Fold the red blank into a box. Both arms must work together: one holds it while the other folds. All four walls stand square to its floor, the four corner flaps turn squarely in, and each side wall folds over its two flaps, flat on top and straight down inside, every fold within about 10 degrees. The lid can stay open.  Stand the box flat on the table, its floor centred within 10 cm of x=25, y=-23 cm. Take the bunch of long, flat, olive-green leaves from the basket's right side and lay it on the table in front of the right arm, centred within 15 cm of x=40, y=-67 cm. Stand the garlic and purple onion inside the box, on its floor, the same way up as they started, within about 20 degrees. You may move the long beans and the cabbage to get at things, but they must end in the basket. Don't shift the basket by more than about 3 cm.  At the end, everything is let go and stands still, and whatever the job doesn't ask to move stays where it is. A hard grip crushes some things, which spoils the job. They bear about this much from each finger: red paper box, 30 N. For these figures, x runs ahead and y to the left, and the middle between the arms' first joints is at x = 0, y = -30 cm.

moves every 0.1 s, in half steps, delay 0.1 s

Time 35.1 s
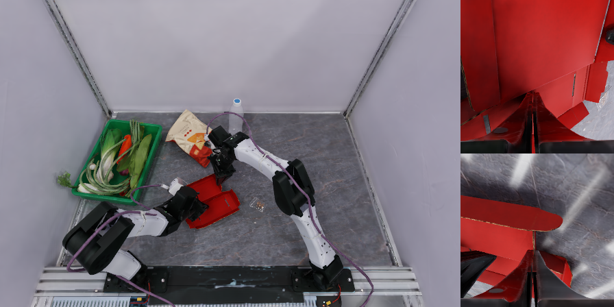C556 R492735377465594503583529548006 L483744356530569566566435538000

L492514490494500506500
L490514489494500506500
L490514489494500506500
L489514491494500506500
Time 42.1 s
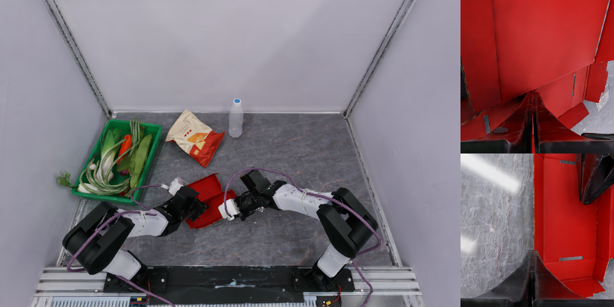C556 R503734343428567485454469583000 L483744356530569566566435538000

R512540488497504494500 L490514489494500506500
R513534487497504494500 L490514489494500506500
R513534487497504494500 L489514491494500506500
R515538486495504492500 L489514491494500506500
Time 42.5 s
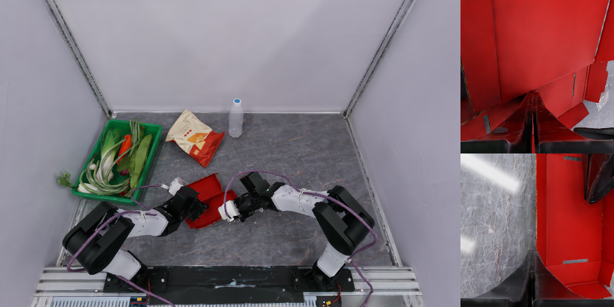C556 R503737342428567485454470583000 L483744356530569566566435538000

R516540484493504491500 L489514491494500506500
R515534486495504492500 L492514490494500506500
R514526488495504492500 L492514490494500506500
R513522489497504494500 L492514490494500506500
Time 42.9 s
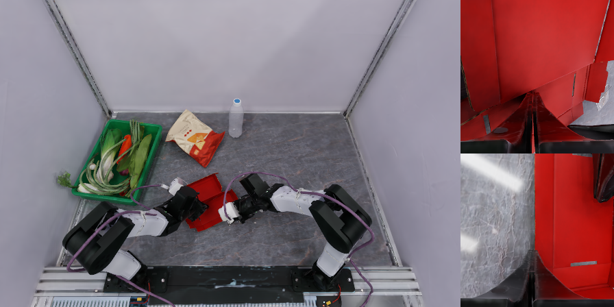C556 R504739342428568484454471584000 L483744356530569566566435538000

R513520489497504494500 L489514491494500506500
R513520489497504494500 L490514489494500506500
R513520489497504494500 L490514489494500506500
R511518490496504495500 L492514490494500506500
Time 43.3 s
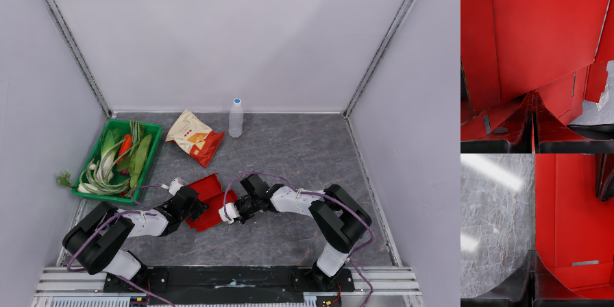C556 R504740341429568484454472584000 L483744356530569566566435538000

R506510494 L489514491494500506500
R506508494 L489514491494500506500
R506508494 L490514489494500506500
R507508492 L492514490494500506500
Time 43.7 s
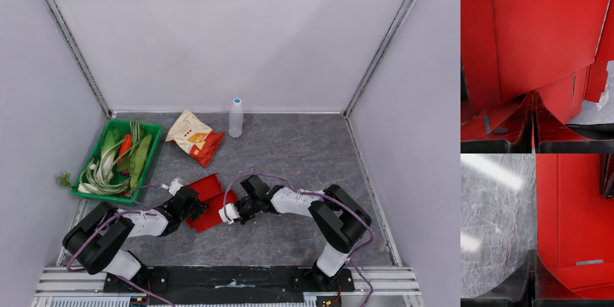C556 R505741341429568485455472585000 L483744356530569566566435538000

R509508493 L492514490494500506500
R509508493 L489514491494500506500
R509508493 L489514491494500506500
R509508493 L490514489494500506500
R509508493 L492514490494500506500
R509508493 L492514490494500506500
R509502493 L490514489494500506500
R509498493 L489514491494500506500
R514504488492498493500 L489514491494500506500
R519508479487498487500 L490514489494500506500
R516504484480498486500 L492514490494500506500
R512498491475498483500 L490514489494500506500
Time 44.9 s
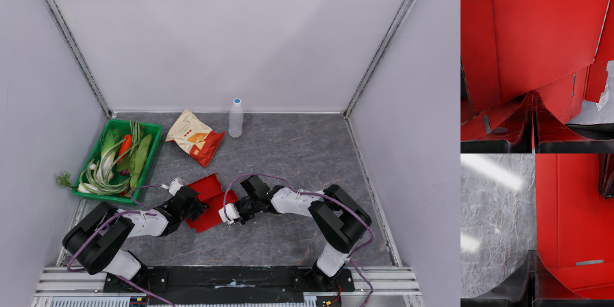C556 R505741341429569485455472585000 L483744356530569566566435538000

R509494496469498482500 L489514491494500506500
R508492498469498482500 L489514491494500506500
R508488498470498484500 L490514489494500506500
R505486499470498487500 L492514490494500506500
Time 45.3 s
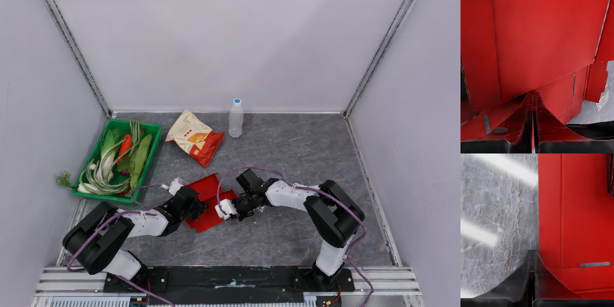C556 R504741341435572477453486587000 L483744356530569566566435538000

R502484504476498493500 L490514489494500506500
R498484508481498496500 L489514491494500506500
R496482511488500500500 L489514491494500506500
R493480517492500502500 L490514489494500506500
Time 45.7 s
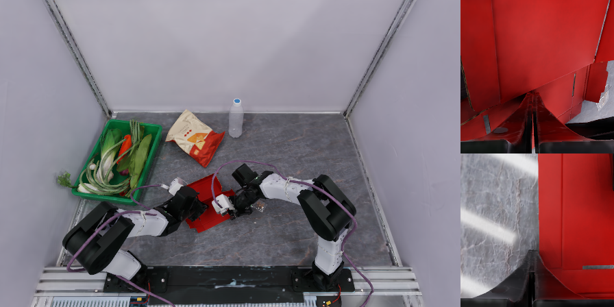C556 R504741342440574470453497588000 L483744356530569566566435538000

R490480522495500504500 L492514490494500506500
R490480522497500505500 L492514490494500506500
R490480522499500506500 L489514491494500506500
R490480522500500507500 L489514491494500506500
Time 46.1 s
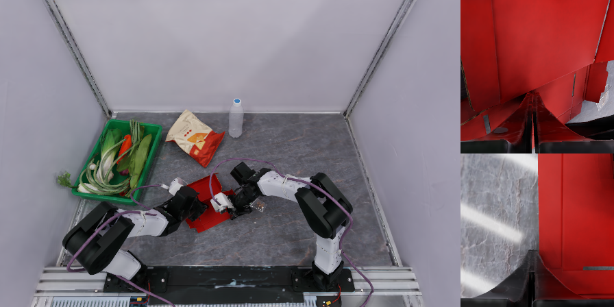C556 R504741342441574467453502588000 L483744356530569566566435538000

R490480522502500508500 L489514491494500506500
R490480522502500508500 L492514490494500506500
R490480522502500508500 L492514490494500506500
R490480522502500508500 L492514490494500506500
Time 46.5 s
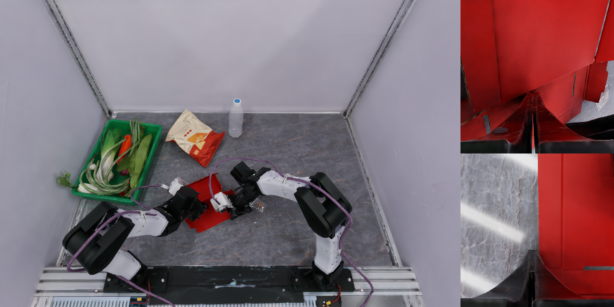C556 R504741342442574466453503588000 L483744356530569566566435538000

R489482519504498509500 L489514491494500506500
R487484518508498510500 L489514491494500506500
R490490506505498508500 L490514489494500506500
R494496494 L490514489494500506500
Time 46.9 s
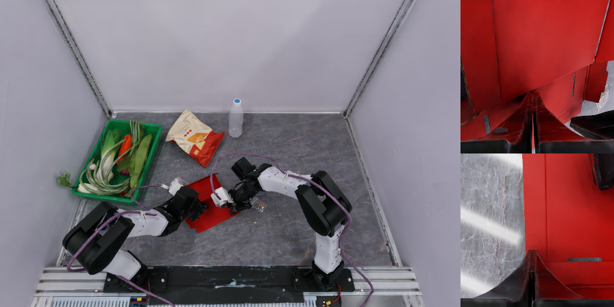C556 R504739346439573468454500589000 L483744356530569566566435538000

R497498489 L490514489494500506500
R497498489 L490514489494500506500
R500498488 L490514489494500506500
R502500489 L490514489494500506500
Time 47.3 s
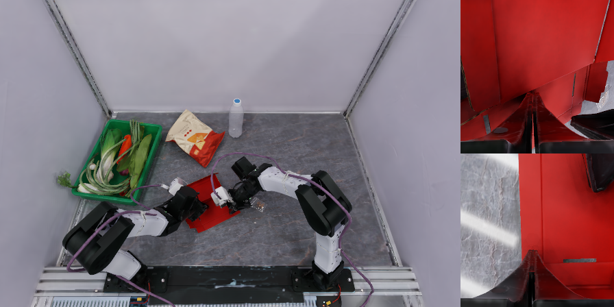C556 R503739346438572469454499589000 L483744356530569566566435538000

R502500489 L489514491494500506500
R502500492 L489514491494500506500
R501498494 L490514489494500506500
R502496497 L492514490494500506500
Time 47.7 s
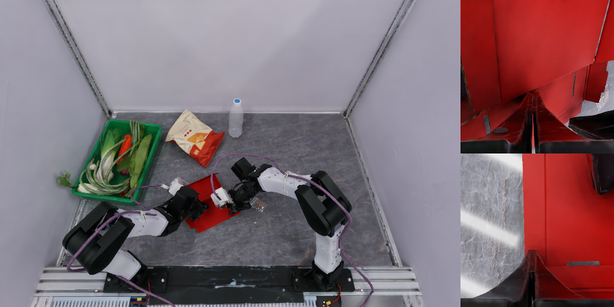C556 R503739345438572468453499588000 L483744356530569566566435538000

R501496498 L492514490494500506500
L489514491494500506500
L489512491494500506500
L490514489494500506500
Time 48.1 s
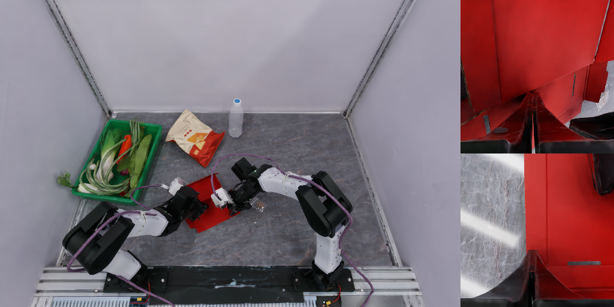C556 R503739345438572468453499588000 L483744356530569566566435538000

L492514490494500506500
R506480494495500497500 L490514489494500506500
R512458488492500493500 L489514491494500506500
R510442494489508491500 L489514491494500506500
R503432506490516489500 L490514489494500506500
R501444517488528486514 L492514490494500506500
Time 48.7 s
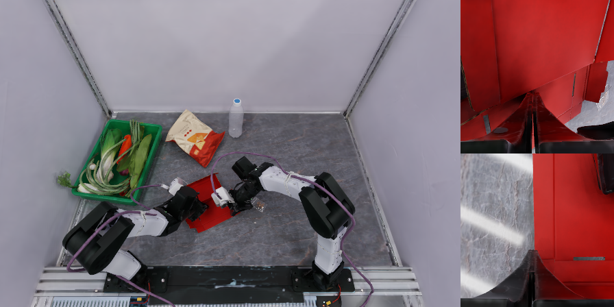C556 R504734344439572467454502589000 L483744356530569566566435538000

R505462519482538480506 L490514489494500506500
R511484521477544472506 L490514489494500506500
R514494527476550470500 L489514491494500506500
R516502532475552467500 L490514489494500506500
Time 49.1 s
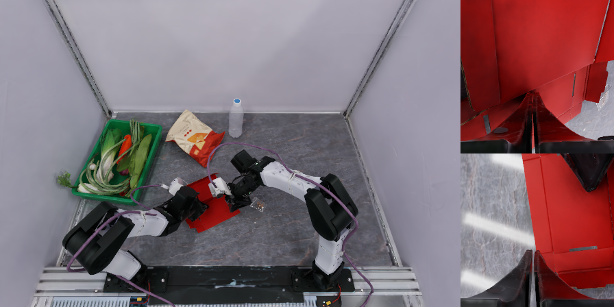C556 R503728345439573469467512594004 L483744356530569566566435538000

R518510536475552464500 L490514489494500506500
R522516538473554463505 L490514489494500506500
R523522539473554463505 L489514491494500506500
R526526539473554463506 L489514491494500506500
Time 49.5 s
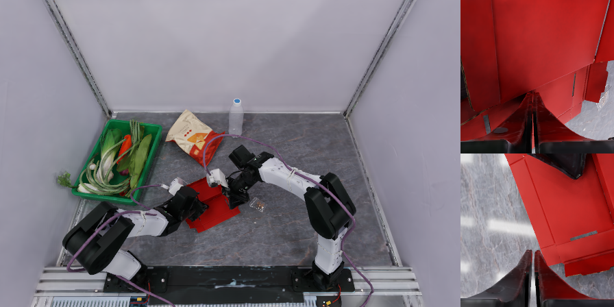C556 R503726348441576474489525596005 L483744356530569566566435538000

R525524540473554463500 L490514489494500506500
R524524542474554461505 L492514490494500506500
R524524542474554461500 L492514490494500506500
R525524540474554461505 L489514491494500506500
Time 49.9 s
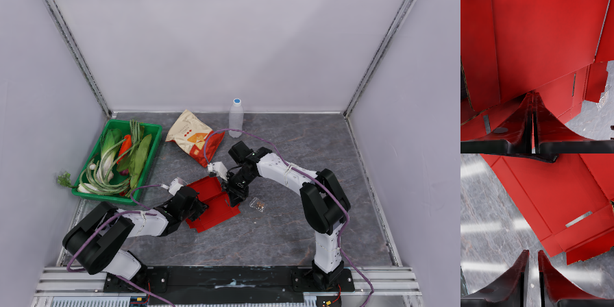C556 R504727352445580477515537592011 L483744356530569566566435538000

R528524540473554463500 L489514491494500506500
R528524540473554463505 L490512489494500506500
R529524541471554462500 L492514490494500506500
R530526539472554460500 L492514490494500506500
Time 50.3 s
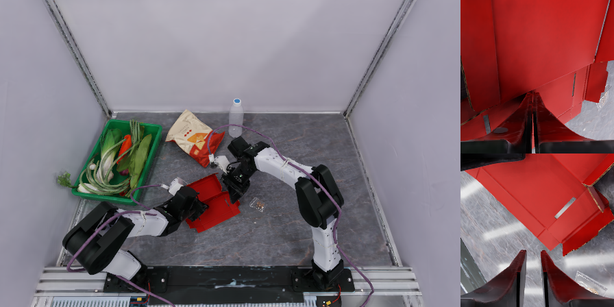C556 R505728356450584478540544581016 L483744356530569566566435538000

R531526537472552460500 L489514491494500506500
R532526535472552460505 L489514491494500506500
R531526534474550461505 L490514489494500506500
R530524527480540467500 L492514490494500506500
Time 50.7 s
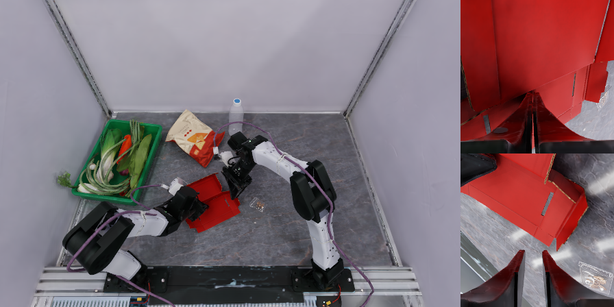C556 R507730361456587478562547563019 L483744356530569566566435538000

R528524523486530473500 L490514489494500506500
R525522524490520478500 L489514491494500506500
R522522529494516483500 L489514491494500506500
R519524535496514484500 L490514489494500506500
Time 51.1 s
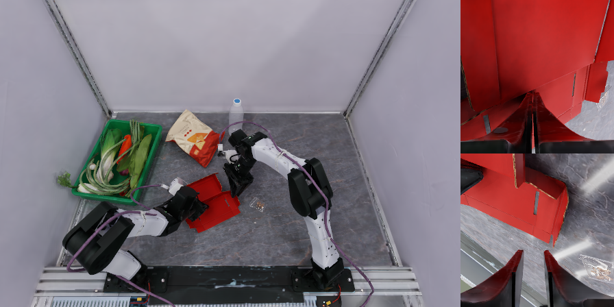C556 R508730363460589477573546551021 L483744356530569566566435538000

R520526533496514484500 L492514490494500506500
R519524530496512486500 L492514490494500506500
R520524521496508486500 L489514491494500506500
R523522516498506487500 L489514491494500506500
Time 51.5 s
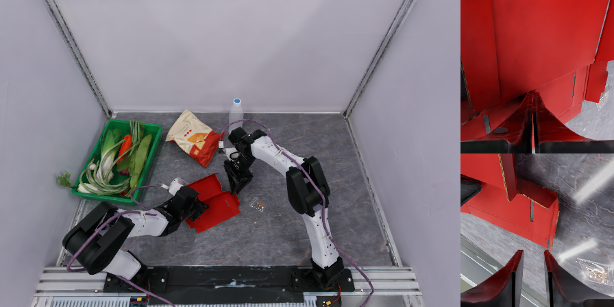C556 R507731366460589478575545548021 L483744356530569566566435538000

R521522515498504487500 L489514491494500506500
R520522517498504487500 L492514490494500506500
R519522516500504488500 L492514490494500506500
R518520513500504488500 L492514490494500506500
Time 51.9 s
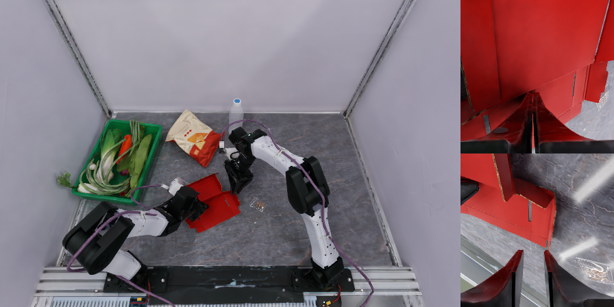C556 R508732366461589478576545547021 L483744356530569566566435538000

R514512508500502493500 L489514491494500506500
R507504504 L489514491494500506500
L490514489494500506500
L492514490494500506500
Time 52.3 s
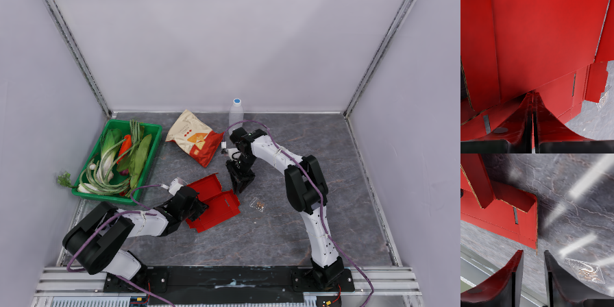C556 R510734368465591478579542545021 L483744356530569566566435538000

L490514489494500506500
L489514491494500506500
R506500485486494492500 L489514491494500506500
R515500471472490484500 L490514489494500506500
R504508486473488486500 L492514490494500506500
R499516495480490491500 L492514490494500506500
